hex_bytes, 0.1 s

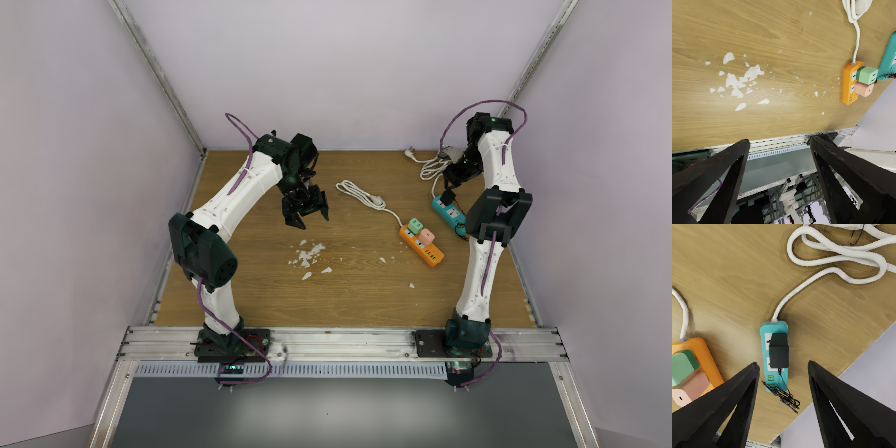R 390 726 591, -3 100 9, 86 -2 52, 48. L -60 646 394, 35 93 -16, 92 -31 23, 61. Camera 849, 0 86 51, 100 0 0

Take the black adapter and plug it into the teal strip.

8068037FF8008008006CC8008008008008008004A7
